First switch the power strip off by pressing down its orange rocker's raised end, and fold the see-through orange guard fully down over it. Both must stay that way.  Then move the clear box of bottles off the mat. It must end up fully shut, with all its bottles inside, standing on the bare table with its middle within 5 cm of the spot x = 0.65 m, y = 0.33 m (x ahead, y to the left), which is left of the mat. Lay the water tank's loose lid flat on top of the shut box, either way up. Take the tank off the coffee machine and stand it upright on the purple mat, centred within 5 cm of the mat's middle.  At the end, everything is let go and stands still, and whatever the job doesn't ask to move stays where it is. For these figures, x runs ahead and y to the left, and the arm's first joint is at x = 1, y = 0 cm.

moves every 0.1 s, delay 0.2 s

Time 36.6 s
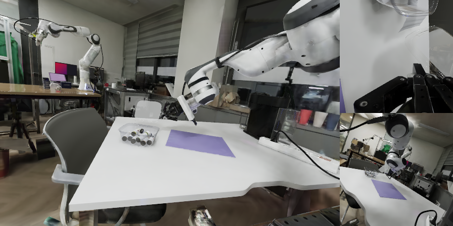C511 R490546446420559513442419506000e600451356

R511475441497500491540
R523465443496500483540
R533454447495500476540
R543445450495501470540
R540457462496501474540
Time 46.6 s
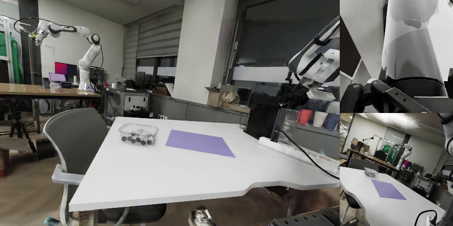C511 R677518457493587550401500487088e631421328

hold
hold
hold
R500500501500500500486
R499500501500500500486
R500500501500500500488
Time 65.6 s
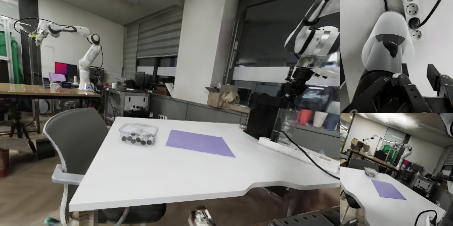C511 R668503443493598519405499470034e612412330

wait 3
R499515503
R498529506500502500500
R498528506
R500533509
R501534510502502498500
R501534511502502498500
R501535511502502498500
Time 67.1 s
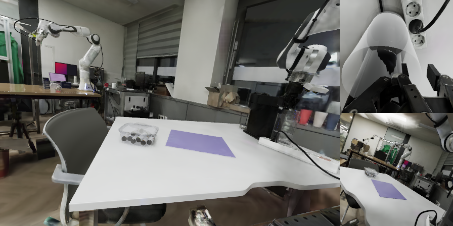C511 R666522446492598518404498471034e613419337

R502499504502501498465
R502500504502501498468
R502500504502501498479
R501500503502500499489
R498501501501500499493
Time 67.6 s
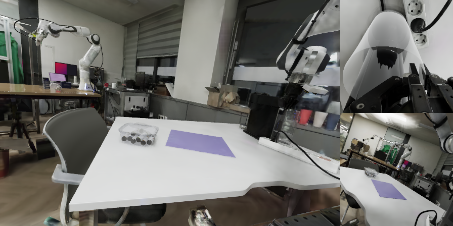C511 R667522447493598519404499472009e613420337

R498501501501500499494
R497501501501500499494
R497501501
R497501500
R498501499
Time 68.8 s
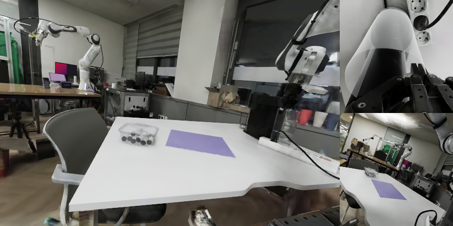C511 R667522448495598520404501472006e613419337

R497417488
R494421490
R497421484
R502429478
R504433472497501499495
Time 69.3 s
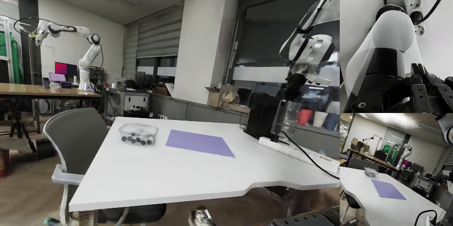C511 R665505447493597522404500471006e611413331

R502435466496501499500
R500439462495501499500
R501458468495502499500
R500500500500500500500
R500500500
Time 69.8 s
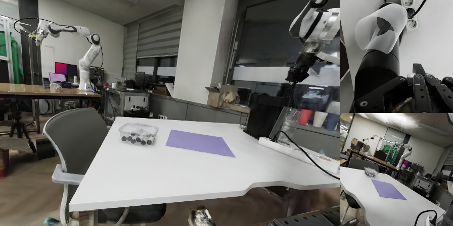C511 R665484442493597524404500470000e609406324

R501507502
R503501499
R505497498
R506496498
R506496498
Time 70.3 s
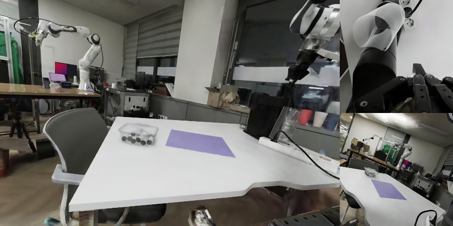C511 R663483442492597525405500470000e609405322

R515509498498498503535
R523521499497496507535
R523521499497495507532
R525527502496494508522
R522526504495494508513
R519524506495493508500
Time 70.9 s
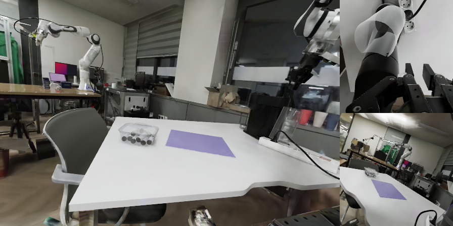C511 R668488440487596523405495468032e612409325

R514517506496494506500
R513514506497495506500
R510511505497495506500
R509510504498496506500
R509509503498496505500
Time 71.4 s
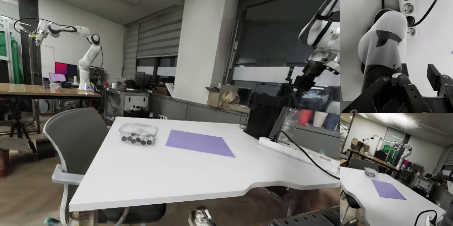C511 R673495441480596519408488464035e618415331

R509508503498496504500
R508508502498496504500
R507507502498496504500
R507507501498496504500
R506505501498497504500
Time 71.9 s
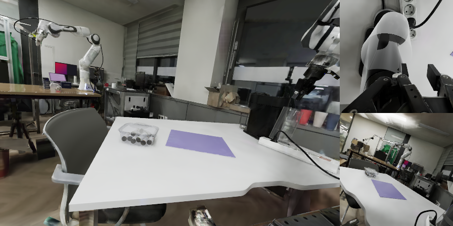C511 R676499442476595518409484461035e622420334

R504503501498497503500
R502501501498498503500
R501500500498498502500
R500499499499498502500
R500499499499499502500
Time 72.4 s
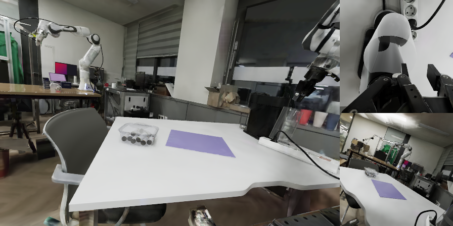C511 R677501442474595516410482460035e624424335

hold
hold
hold
hold
hold
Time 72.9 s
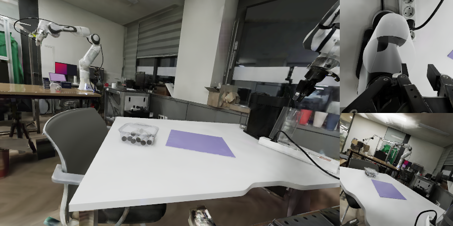C511 R678500442472595515411480459035e625425336

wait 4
R495513502
R491527505500499500500
R488536507
R488541508
R490539508
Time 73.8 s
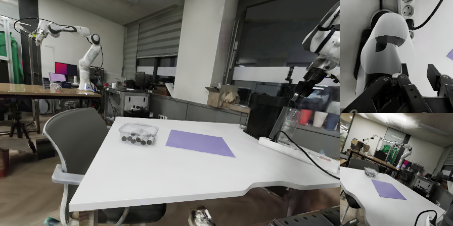C511 R676503443471594515411479459035e625426337

R491536506
R493528505
R495522503
R497513502
R499507501
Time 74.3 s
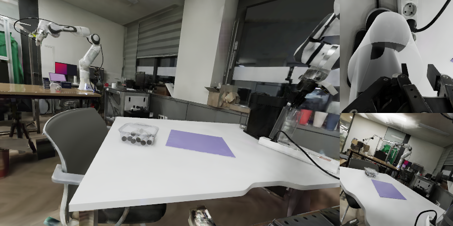C511 R672517445470594514412478458035e625430339

R500503500501501498465
R500502500501501498465
R499502499501500499468
R498501498500500499479
R499499498500500500489
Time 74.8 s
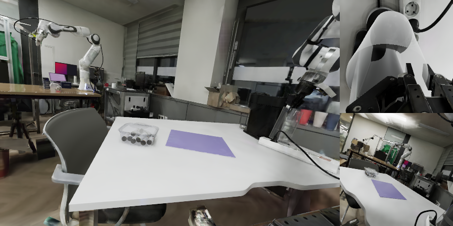C511 R672519446471595515411479458016e625430340

R499498497500500500494
R499498498500500500494
R499498498500500500494
R500498498
R500498498
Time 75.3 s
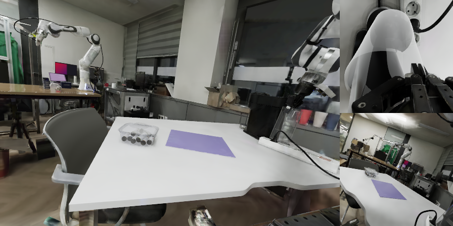C511 R672519446471595515411480458006e624429340

R500498499
R500497500
R503490497
R504482495
R504473492500500497494
R502466490501500494494
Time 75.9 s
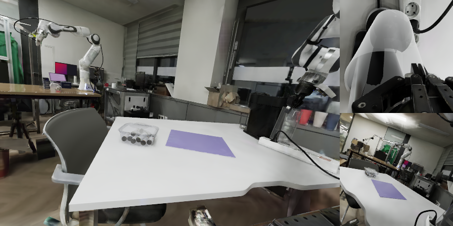C511 R672519445472595515411480459006e623427339

R497460487502499488494
R494457486502499482494
R491452484502499482494
R488447483502500486494
R488442483501501491494
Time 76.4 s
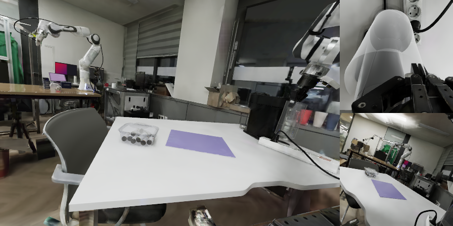C511 R672509443481597517410490458006e619420335

R492438483500502494495
R495437484500502495495
R494436485499502497494
R497453489498502497494
R499471493498502497494
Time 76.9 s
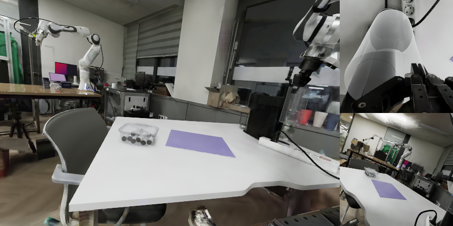C511 R667489438488597520410498457006e611408325

R503486497498502497494
R504496500497502497494
R505498501497502497494
R506496502498502497495
R505494504498501497494
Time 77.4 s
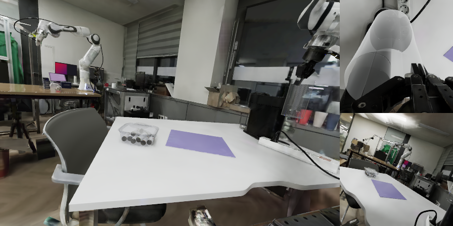C511 R665481435488597520410498457006e610405321

R504494504
R504495505
R503497504
R503500504
R502503502
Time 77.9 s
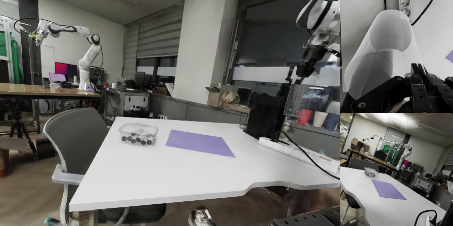C511 R666479435491598518409500458006e609405321

R502503501
R501502500
hold
hold
hold
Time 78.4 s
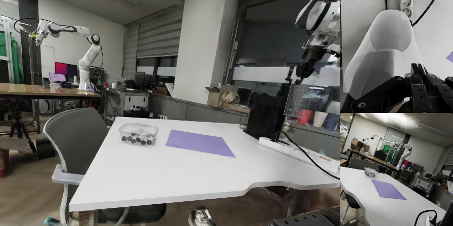C511 R667480436491598518409500458006e610406322

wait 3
R486505504e496498498
R449519517501497501494e487496499
R393540531501494501494e473494499
R400538528501495500495e474494499
R355552526501493499494e463491495
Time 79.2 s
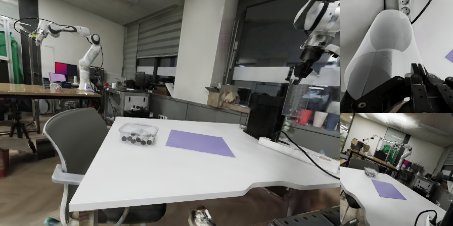C511 R662481438490598518410499457006e608406323

R396537511502495499495e473490491
R356547499503492499495e465487485
R398532491503495499495e475487483
R354543474503491499495e467484478
R395530473503494499495e476486479
